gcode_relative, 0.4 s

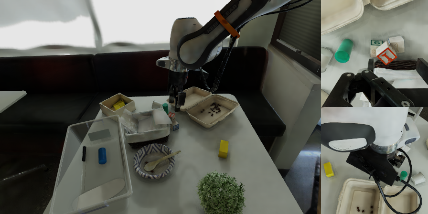R 657 -21 110, 8 12 -99, -82 57 1, 65. Camera 291 481 544, 54 -61 -57, -78 -63 -7

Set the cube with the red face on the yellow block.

G91 G1 X0.5 Y0.5 Z-3.6 A0.0 B0.0 C0.0 S64.4
